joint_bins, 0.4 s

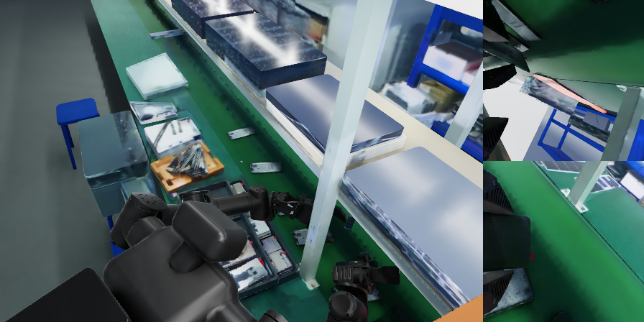R joints -9 -16 1 -113 -88 25 -67, 563 -248 88, 72 -1 -70, -56 -60 -57, 75. L joints -50 16 -45 -55 155 40 29, 593 -104 148, 25 -94 -24, 45 -11 89, 94. Camera -186 -376 1145, 53 54 -66, 71 -70 0

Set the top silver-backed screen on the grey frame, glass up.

127 131 133 129 142 143 119 148 128 128 128 128 128 128 128 225
